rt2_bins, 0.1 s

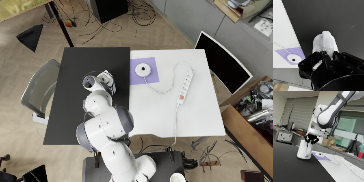R 604 178 162, 35 -9 -93, 15 99 -4, 19. Camera -34 -22 1359, 45 -3 -89, -6 -100 0

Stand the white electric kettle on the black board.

0 123 134 124 128 128 129 254
